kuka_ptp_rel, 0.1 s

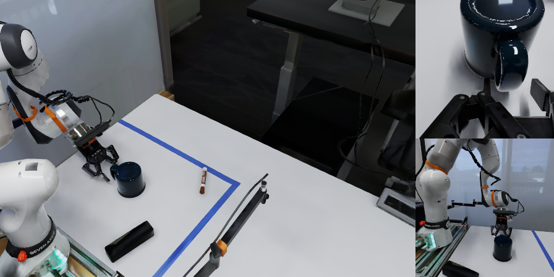R joints 48 29 -12 -137 -40 123 -18, 346 76 29, -2 -78 -63, -100 2 0, 55. Camera -149 -704 1045, 59 41 -70, 57 -82 0

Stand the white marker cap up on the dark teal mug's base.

PTP_REL {A1 -0.01, A2 -0.05, A3 0.04, A4 0.02, A5 0.03, A6 -0.08, A7 -0.03}
GRIP(54.5)
